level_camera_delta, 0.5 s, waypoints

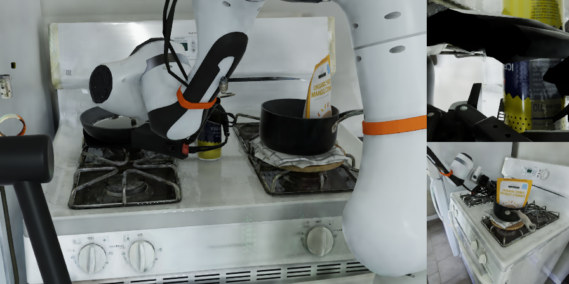R -12 394 1184, 54 42 73, -81 2 59, 84. Camera 494, 0 36 93, 100 0 0

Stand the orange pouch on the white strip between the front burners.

R459416446478496514499
